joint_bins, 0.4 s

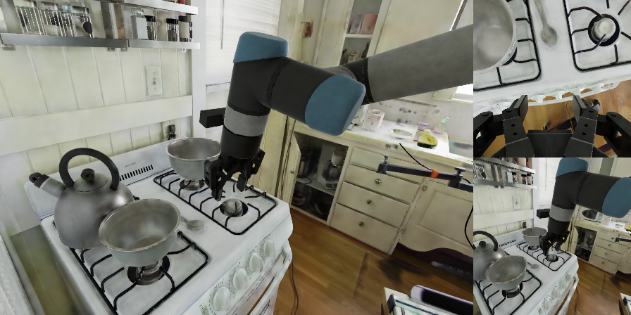R joints -195 -87 109 -124 -92 14, 548 -19 239, 19 -9 -98, -48 -88 -1, 56. Camera 386 372 519, 32 -84 -43, -92 -38 5

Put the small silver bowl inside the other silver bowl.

135 175 98 93 127 113 116
